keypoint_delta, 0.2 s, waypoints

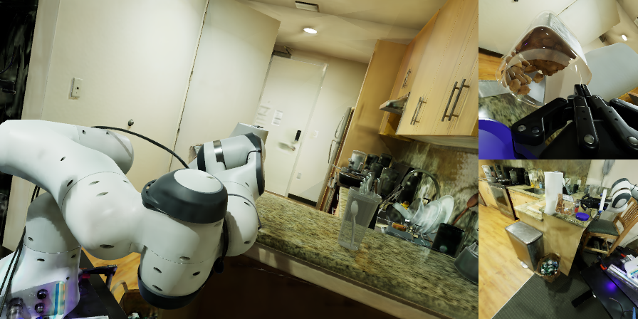R -9 222 1111, -9 -2 100, 60 -80 4, 3. Camera 351, 4 16 99, 97 -26 0

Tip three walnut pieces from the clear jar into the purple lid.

R513500483487489497482497498
